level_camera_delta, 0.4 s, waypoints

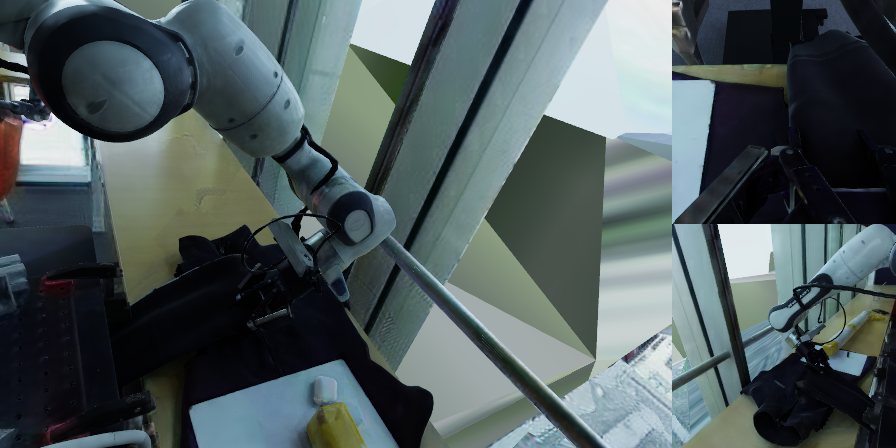R -32 525 502, -65 65 -39, -51 -1 86, 43. Camera 608, 15 48 86, 96 -29 0

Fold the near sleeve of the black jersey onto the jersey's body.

R507470504506500488509
